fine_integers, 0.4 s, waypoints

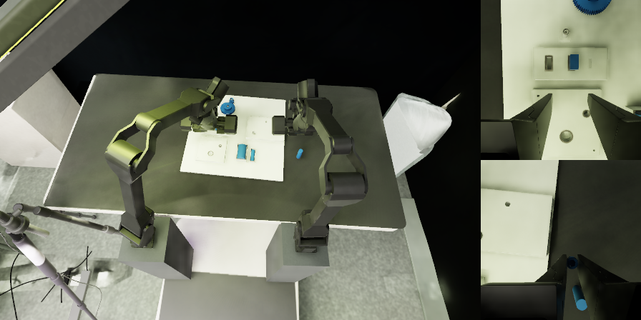R 363 -233 84, 37 1 -93, 3 -100 0, 8. L 367 61 68, 29 -5 -96, -7 -100 3, 37. Camera -190 -45 887, 47 0 -88, 3 -100 1
36270,-23314,8434,-30773,-408,-5953,829,36713,6109,6823,30679,-1048,4577,3681

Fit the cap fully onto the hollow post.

33605,-8758,9070,-29337,-6349,-5778,0,43748,18500,6522,30502,-1351,6450,3800
